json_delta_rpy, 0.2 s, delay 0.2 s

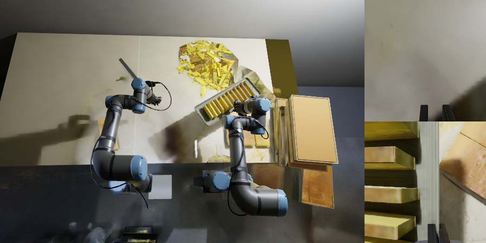R 450 -431 299, 24 15 -96, -82 -50 -29, 5. L 530 99 204, 1 -28 -96, -1 -96 28, 17. Camera -4 1 1566, 28 -6 -96, -2 -100 6

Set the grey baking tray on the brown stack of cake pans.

{"right": {"position": {"x": -4.3, "y": -17.9, "z": 12.7}, "rotation": {"roll": 0.0, "pitch": -0.1, "yaw": -2.9}, "grip": 0.00}, "left": {"grip": 0.19}}
